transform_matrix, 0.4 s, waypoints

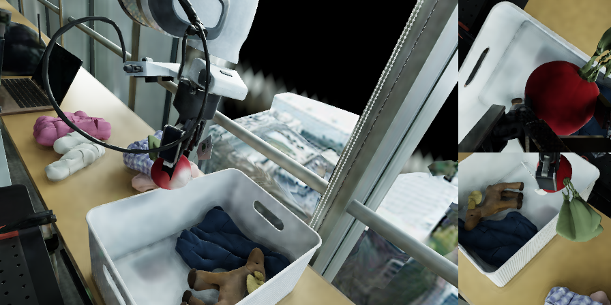R 537 -23 244, -20 -4 -98, 77 61 -18, 61. Camera 293 -411 554, 61 63 -48, 78 -58 22
matrix: -0.605 0.772 -0.196 0.537 0.791 0.610 -0.039 -0.023 0.089 -0.178 -0.980 0.244; gripper: 0.061

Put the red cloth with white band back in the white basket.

matrix: -0.590 0.770 -0.243 0.499 0.796 0.605 -0.019 -0.120 0.133 -0.205 -0.970 0.233; gripper: 0.022
